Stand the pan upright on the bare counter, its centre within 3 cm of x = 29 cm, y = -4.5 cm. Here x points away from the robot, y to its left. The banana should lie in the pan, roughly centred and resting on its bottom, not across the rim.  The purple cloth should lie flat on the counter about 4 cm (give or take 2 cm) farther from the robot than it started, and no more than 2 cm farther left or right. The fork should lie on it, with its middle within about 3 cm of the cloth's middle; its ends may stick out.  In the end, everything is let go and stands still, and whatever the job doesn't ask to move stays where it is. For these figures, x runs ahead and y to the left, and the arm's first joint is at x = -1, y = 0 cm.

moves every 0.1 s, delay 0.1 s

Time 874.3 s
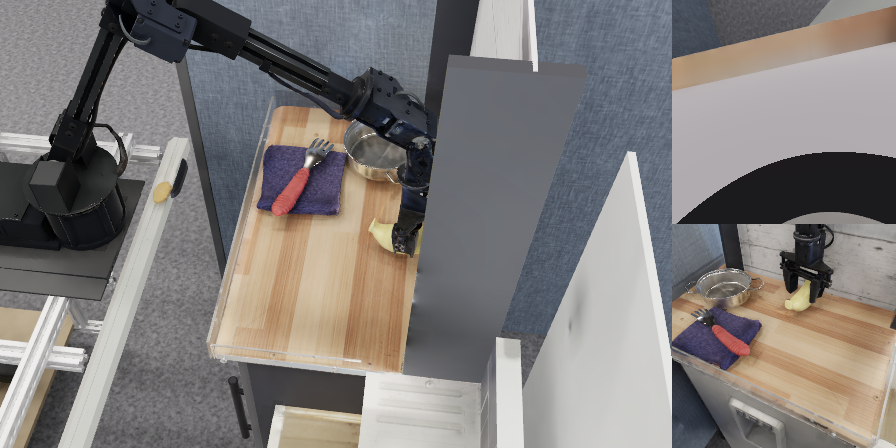C551 R522671381501600499534500594043

R498475509505501498500
R492478518507501497500
R487482526507500497500
R483490531507500498500
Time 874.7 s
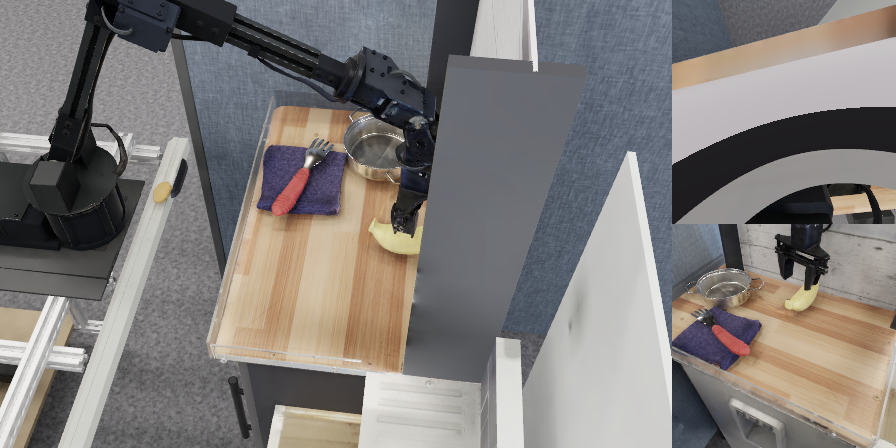C551 R521665385503600505535494593043

R483495532508501498500
R490496519505500498500
R491497516504500498500
R491499518505501498500
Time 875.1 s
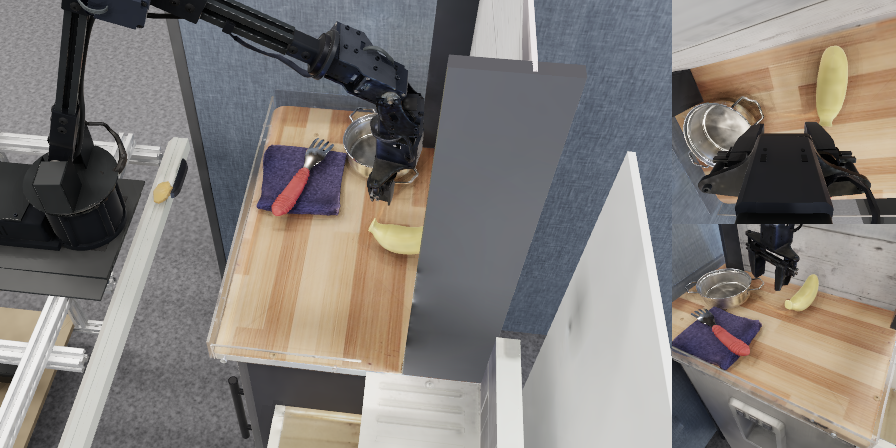C551 R515663395505599513535486593043

R491498517505501498500
R493499515504501498500
R493498512504501498500
R494500511504501499500
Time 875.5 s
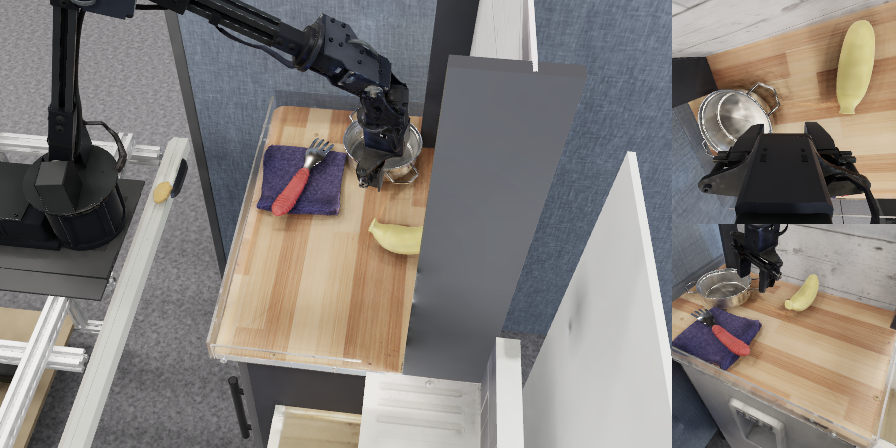C551 R512664401508598519535480591043

R495499509504500499500
R497499506
R496500505503500499500
R496500506504500498500
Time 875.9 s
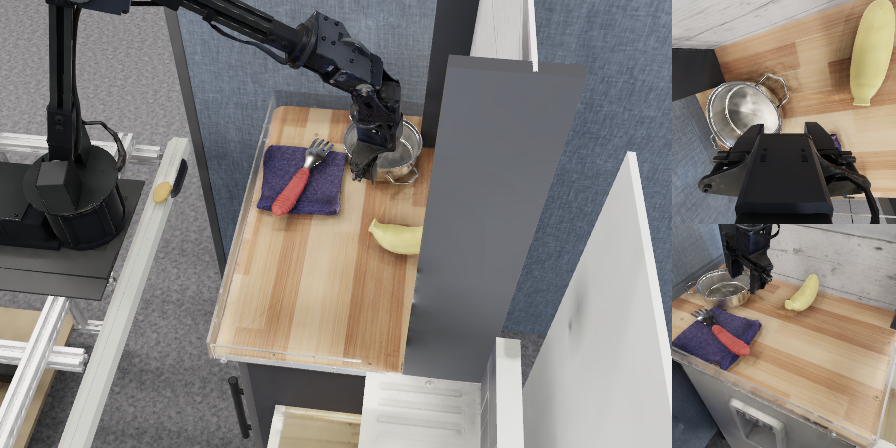C551 R511664404509597522537476590043

R496501507504499498500
R496501506503499499500
R498500503
R498499502501497499500
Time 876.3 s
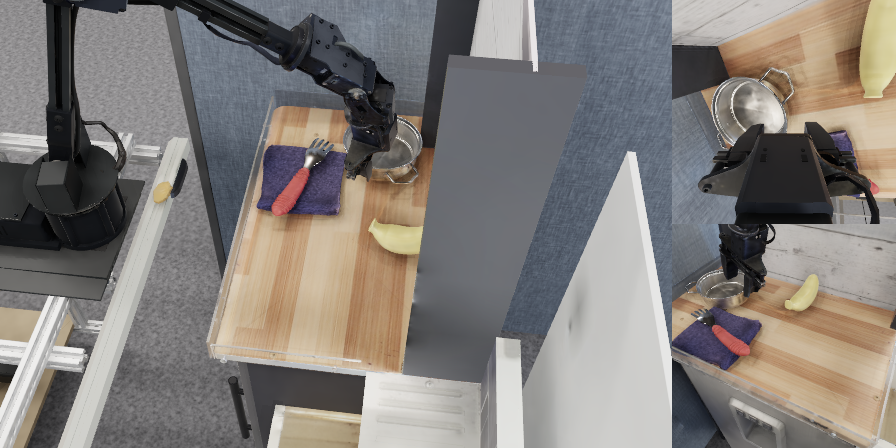C551 R510665406511596526540472587043

R499498501500497498500
R499499500500497499500
R498499501500497499500
R498499501500497499500
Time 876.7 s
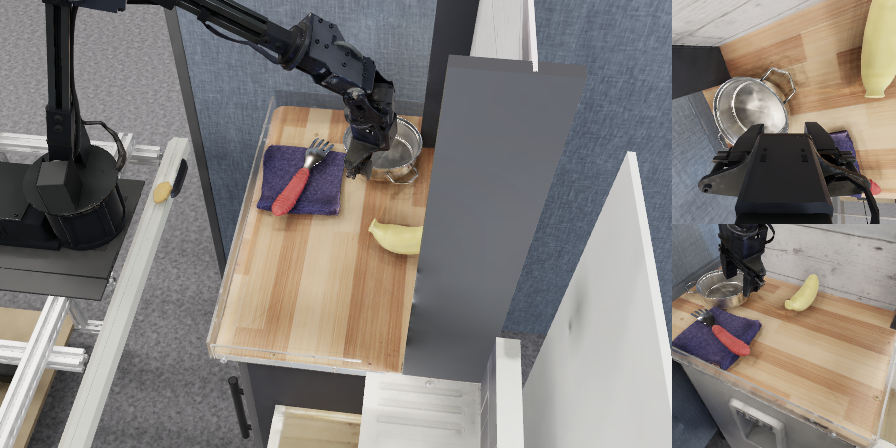C551 R510665406511596526540471587043

R499499500500497499500
hold
hold
hold
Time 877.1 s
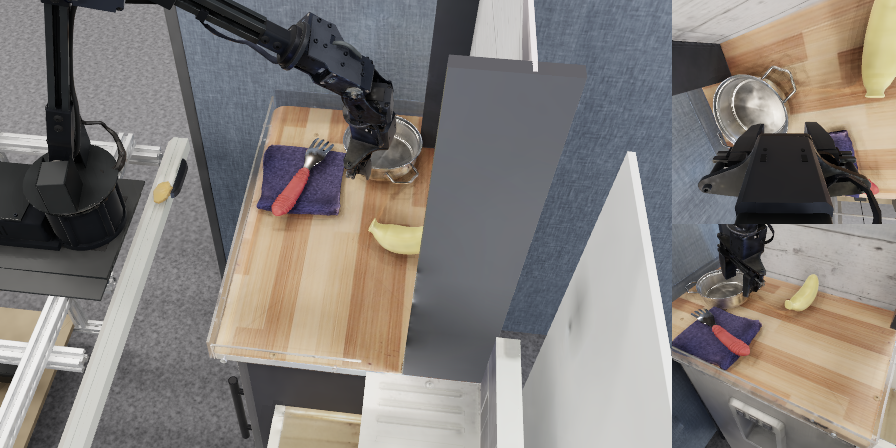C551 R510664406511596527538471588043

R501505501
R501512501
R500517502
R500517502
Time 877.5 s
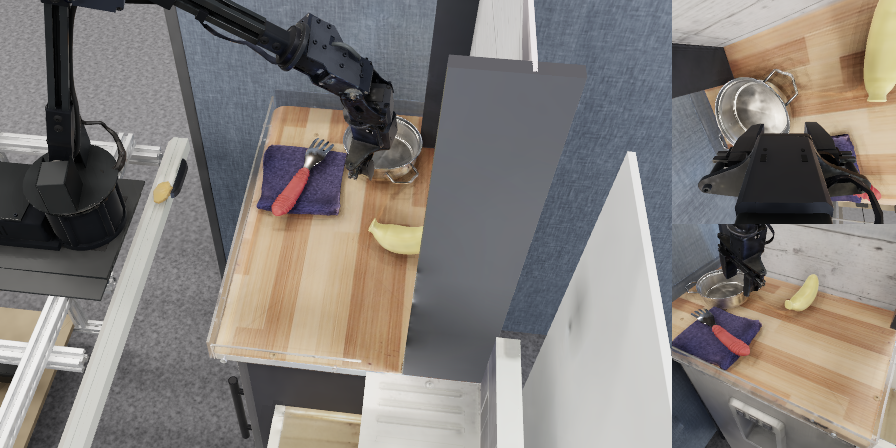C551 R511666407514595527537470588043

R499516502
R499513502
R499508501501499501460
R499505500501500501460
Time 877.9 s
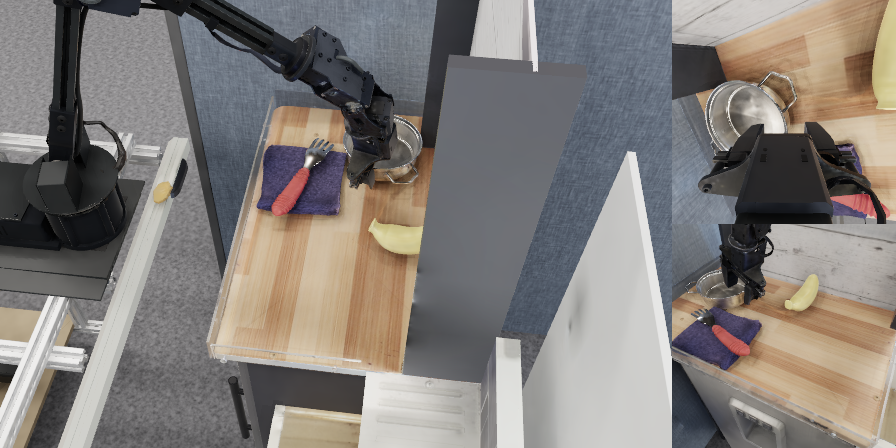C551 R511670408514595528537469588029

R499503499500500501471
R499503499500500501491
R499502499
R499503499
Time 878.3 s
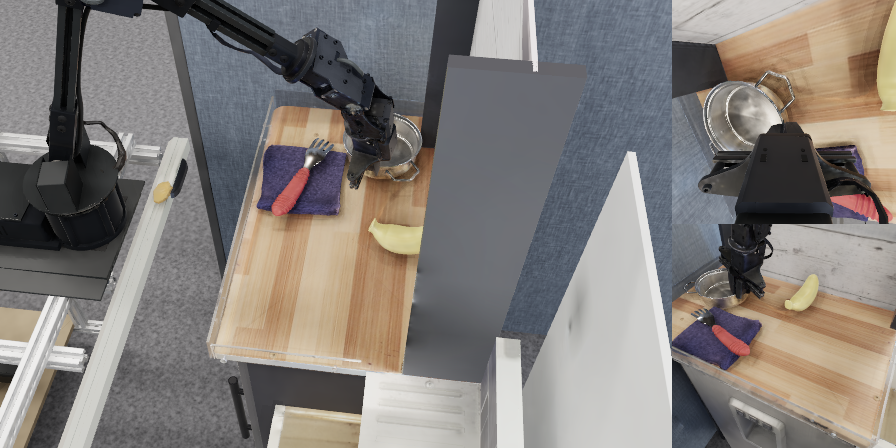C551 R511670408514595528537469588005

R500502499
R502495499
R503488500
R504482500
R505476500
R504483499
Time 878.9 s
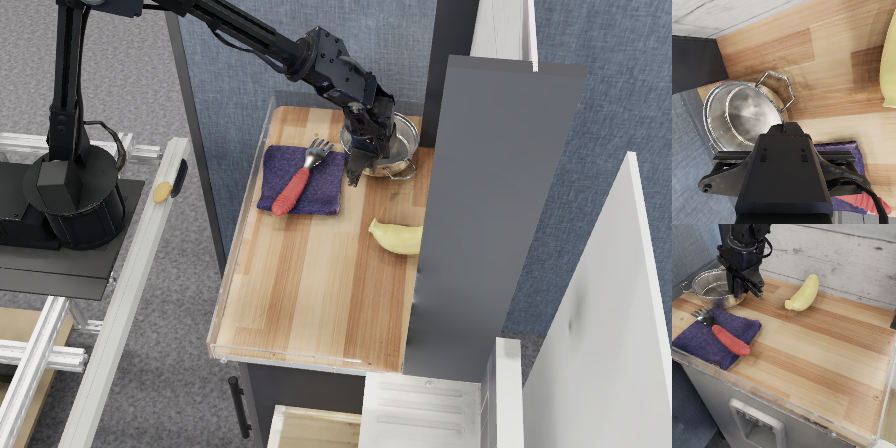C551 R510668408509595529535469588005

R504489499499503498496
R504493498499504499496
R503494499500503499496
R504494499500503499496
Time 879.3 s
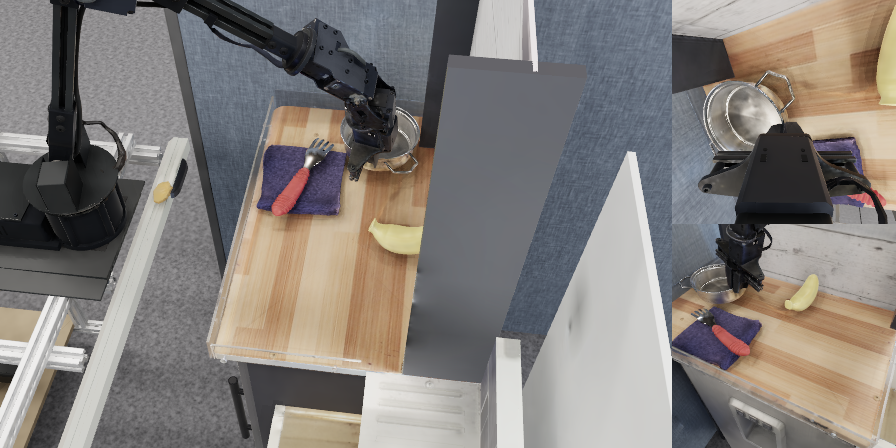C551 R511667408510595529535469588005

R504494499500503499496
R502495500
R501497500
hold
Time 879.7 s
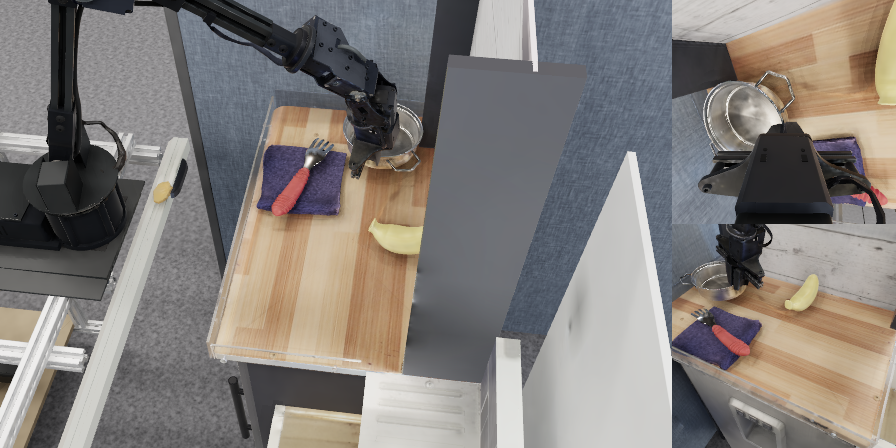C551 R511666408512595529536469588005

hold
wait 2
R499494496
R498488491
R496485482
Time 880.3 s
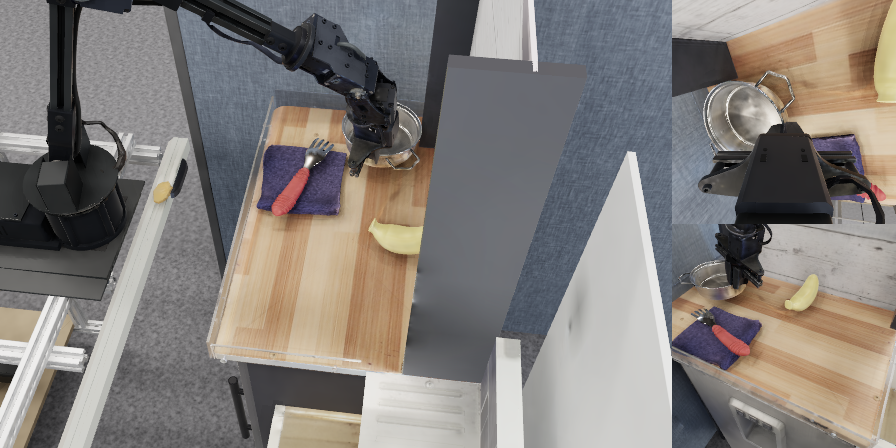C551 R510664408510595529536469588005

R493486473
R490492465
R487496463
R485500464
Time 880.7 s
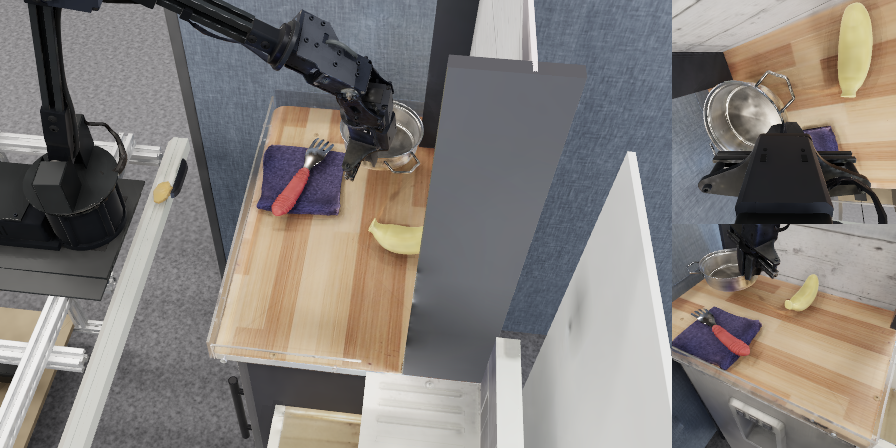C551 R509659399513595529539468586005

R485501463
R484502464
R484502464
R484502465
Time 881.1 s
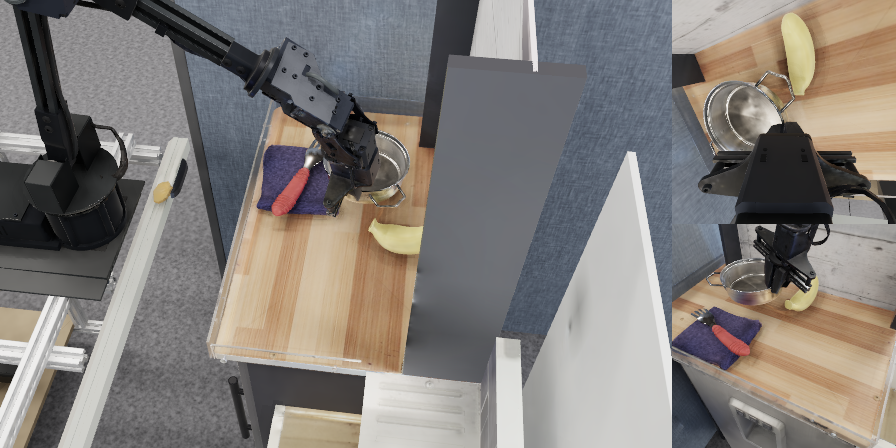C551 R503658385513595528539469587005

R484502465
R484504464
R484506465
R484511466
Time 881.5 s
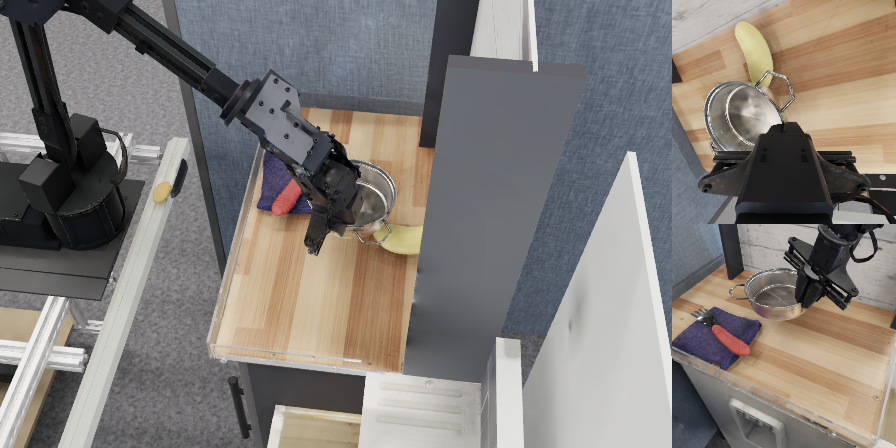C551 R499658371514595528539469587005

R484515470
R488512481
R491515487
R493518490
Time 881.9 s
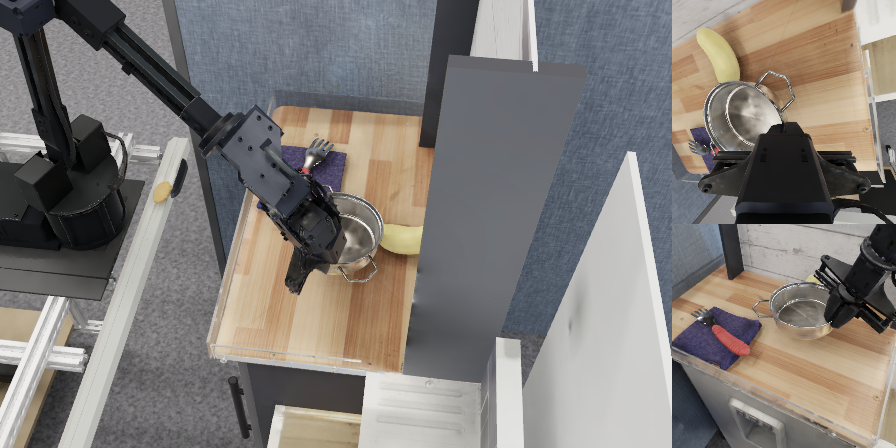C551 R496660364515595527539469587005

R492518491
R494512494
R496511497
R497513498
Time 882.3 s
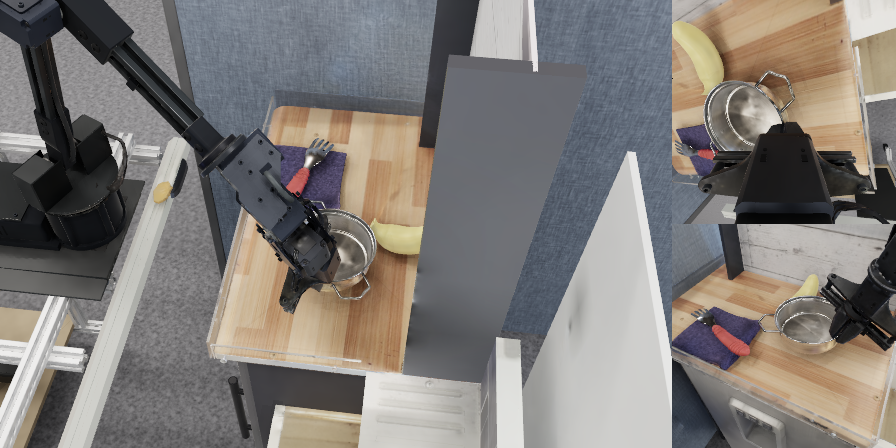C551 R494664361513595527539470587005

R496513498
R496513499
R496509499
R497509499
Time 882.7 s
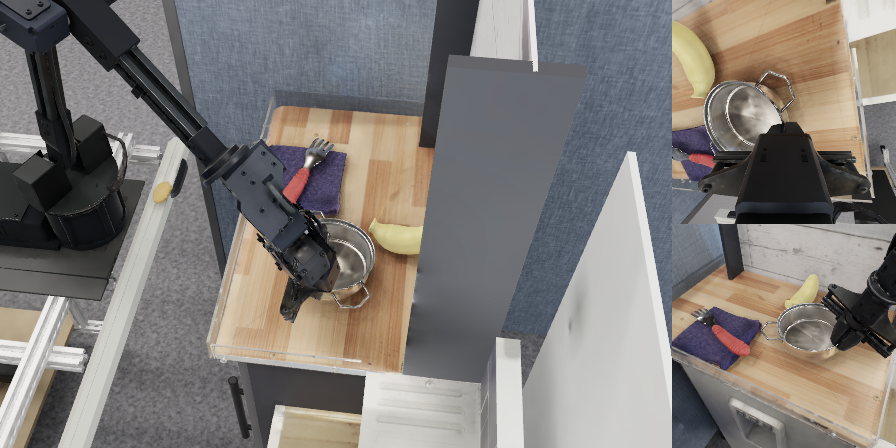C551 R494668360512595527539470587005

R497511500
R496511500
R496507500500498500536
R497504500500498499536
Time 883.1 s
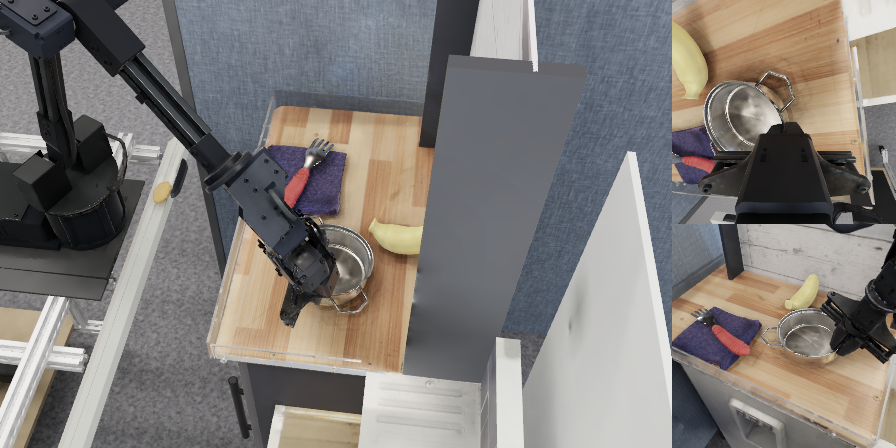C551 R494670360512596527538471588013

R497504500500498499527
R497505500501498500508
R497504500
R498503500
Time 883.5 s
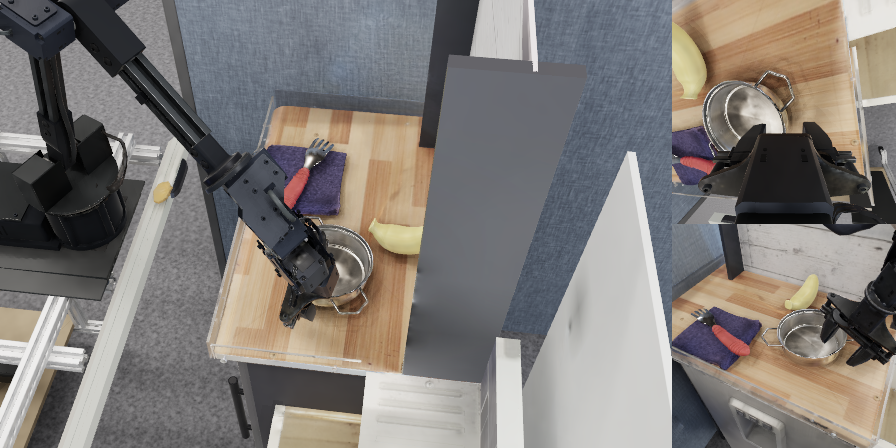C551 R493670360512596526537471588039

R498502500
hold
hold
hold
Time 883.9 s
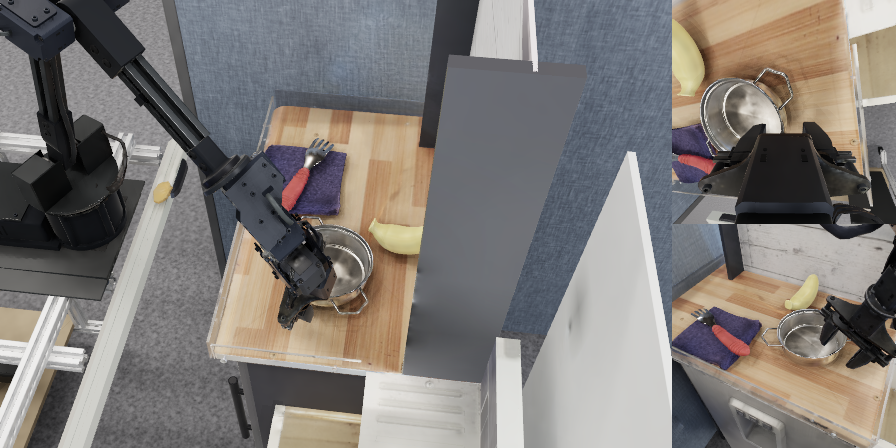C551 R493670360512596527537470588039

hold
R501494497
R501487495
R506479498497499500500
R512473503494498501500
R520477512493498502508
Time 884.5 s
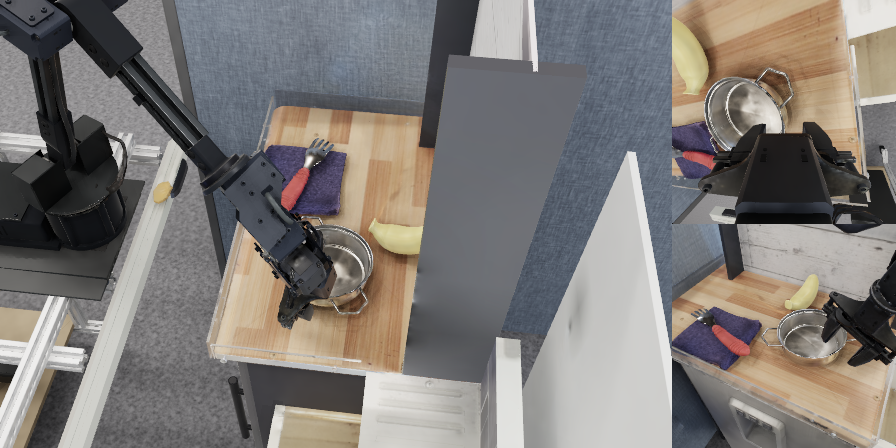C551 R493668359511595528536470588039

R526484520493498502508
R528491526493497503508
R527494526493497503500
R527497527493497503506
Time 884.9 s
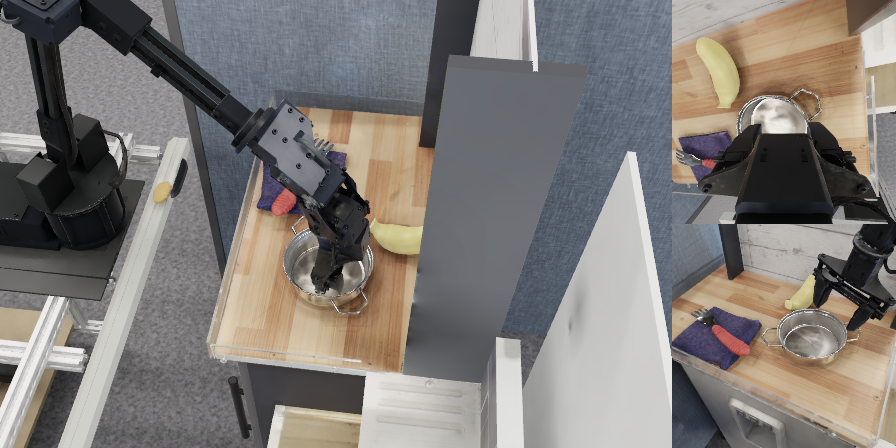C551 R502661365510598519534479592049

R528499527493497504500
R518499517496499503500
R516499516496499502500
R516498515495500502500
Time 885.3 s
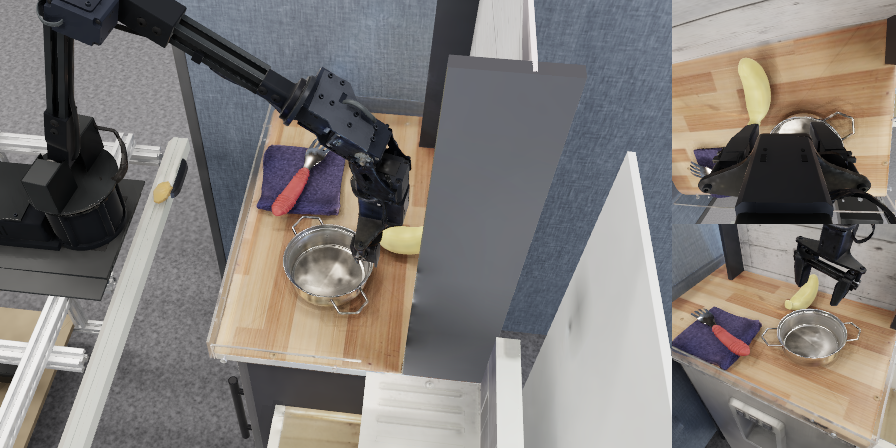C551 R511661373507599513530485594054

R517499515495499502500
R513500515495500502500
R511500512495501501500
R510499511496500501500
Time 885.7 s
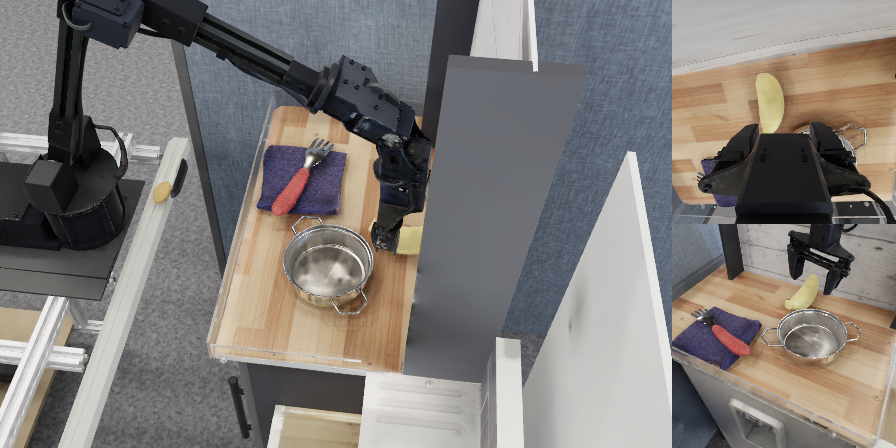C551 R517661377505600508528491595054

R509499509496500502500
R506499506496501501500
R506500506496501501500
R506500506496501501500
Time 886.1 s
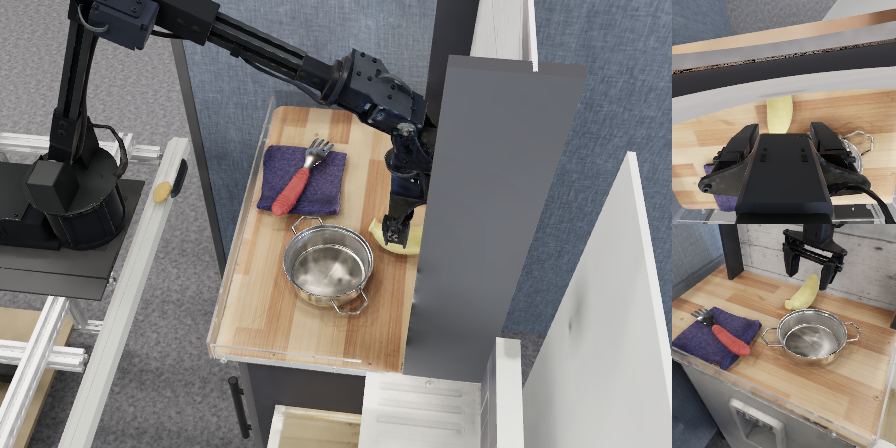C551 R518661379503600506526494596054

R507500508495501501500
R506500507495501501500
R505499506497501501500
R502498504
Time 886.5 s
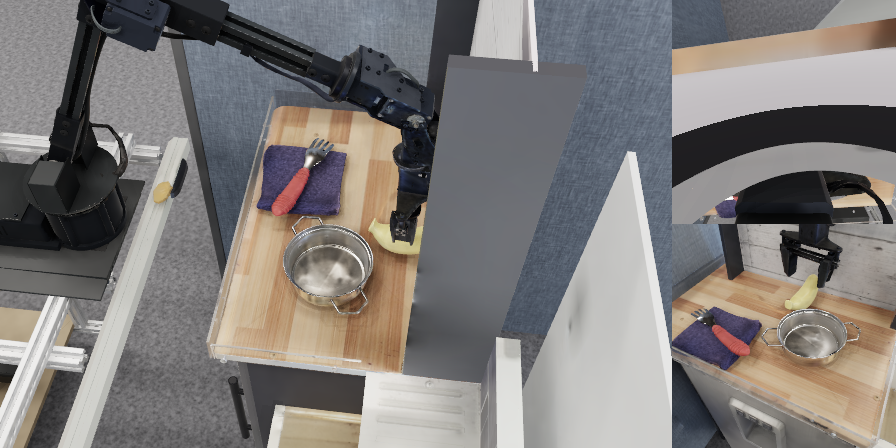C551 R520662381502600502525498597054

R502498502498503500500
R502498502498503500500
R502498502
R502497502
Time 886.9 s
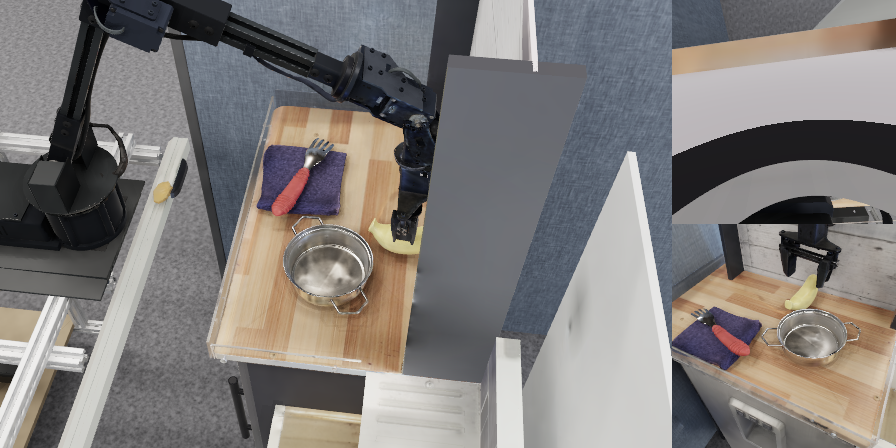C551 R521662381502600501526498597054

R501497502
hold
hold
hold
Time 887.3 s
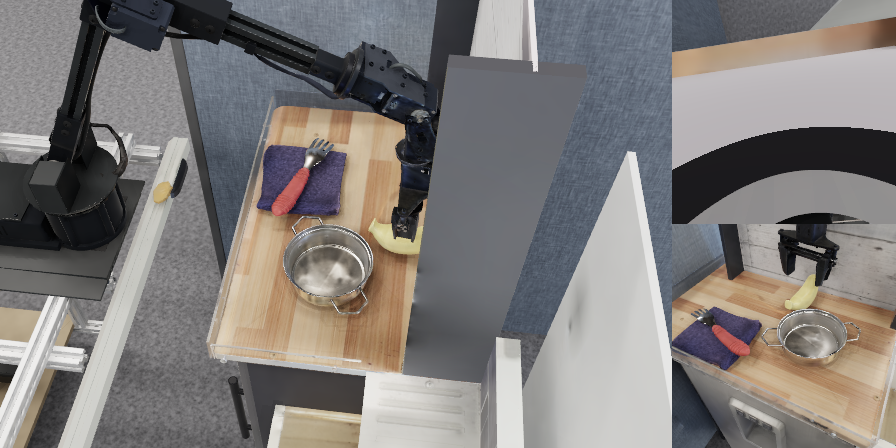C551 R521662381502600501527499596054

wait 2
R500506501
R500511500
R500517500500499500500
R499521500
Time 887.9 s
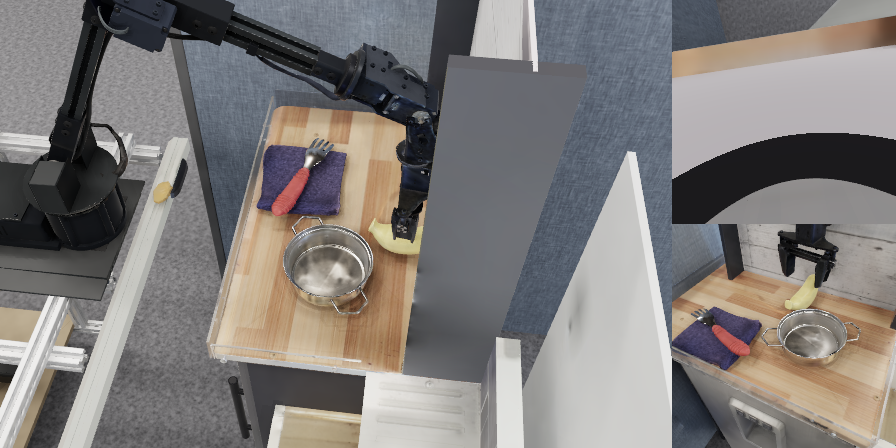C551 R522664381502600500527499596054

R497521500
R497519500
R498515500
R497513501
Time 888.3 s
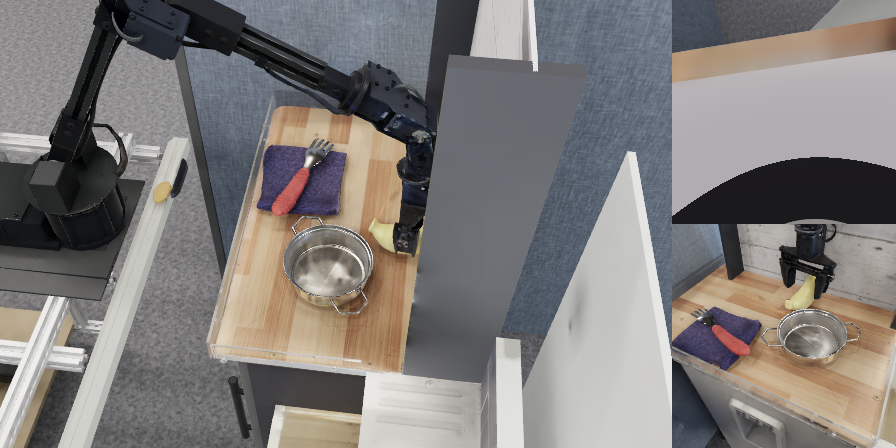C551 R522670381502600500527499596054

R497509500500499500460
R498505500500499500460
R498503500500499501460
R498503500500499500473
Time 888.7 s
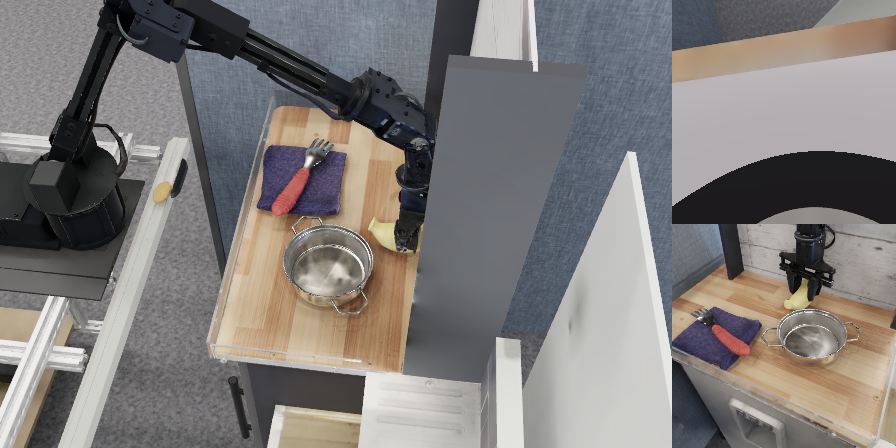C551 R521672381502600500527499596027

R498503501500499500474
R498503500500499501475
R498503500500499501475
R501498500
R503493500
R503487500
R502482500
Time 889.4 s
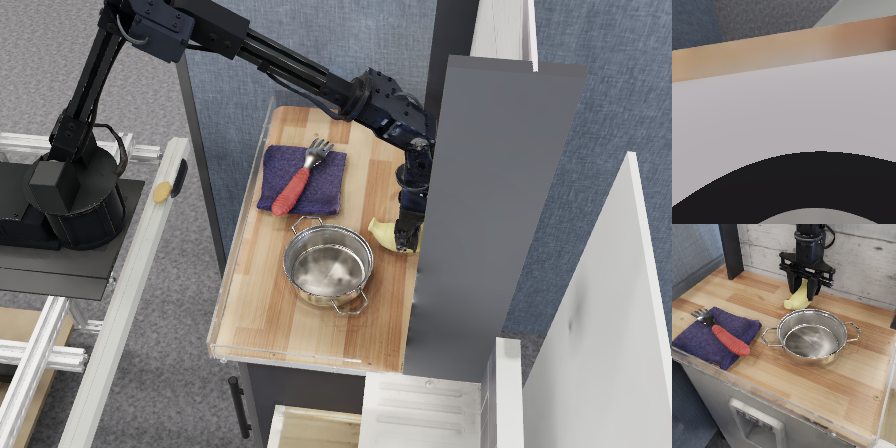C551 R521671381500600500527500596026

R503480500
R503482499
R504485499
R503490499
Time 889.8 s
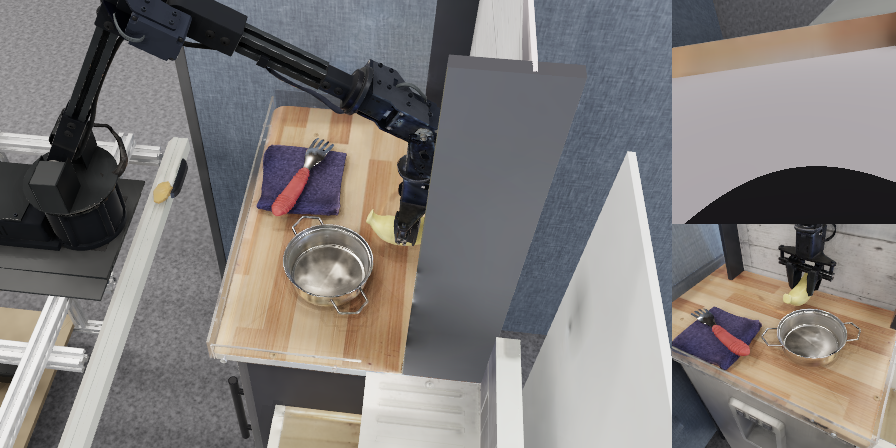C551 R521668381499600500527500596026

R502494499
R502494499
R502494500
R502494499
R502496499
